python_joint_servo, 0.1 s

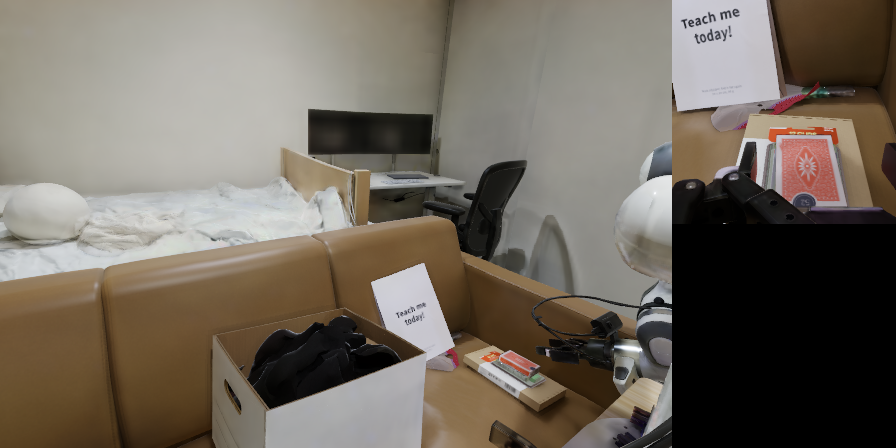R joints -73 71 -1 -95 93 112 26, 360 -485 165, 93 11 -36, 6 -99 -14, 89. Camera 0 465 736, 80 -53 -27, -54 -84 3
arm.servo_j([-1.276, 1.242, -0.025, -1.657, 1.632, 1.950, 0.454])
arm.gripper.move(0.089)

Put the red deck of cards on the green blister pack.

arm.servo_j([-1.279, 1.253, -0.028, -1.642, 1.626, 1.930, 0.460])
